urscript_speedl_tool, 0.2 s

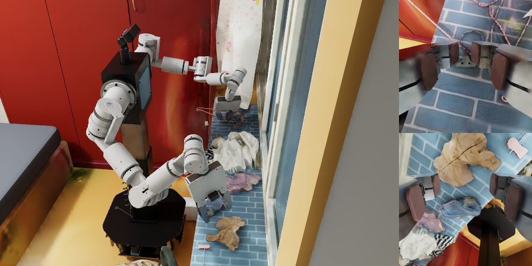R 77 1157 1076, 22 96 15, -88 26 -40, 100. L 164 1254 2023, -5 82 57, 100 0 9, 33. Camera 1276, 0 56 83, 100 0 0

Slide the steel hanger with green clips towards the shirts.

speedl(in_tool([0.199, 0.148, 0.014, -0.23, 0.19, 0.58]), a=5) # right
rq_move(4) # right
speedl(in_tool([-0.002, -0.002, -0.001, 0.01, 0.00, 0.01]), a=5) # left
rq_move(176) # left
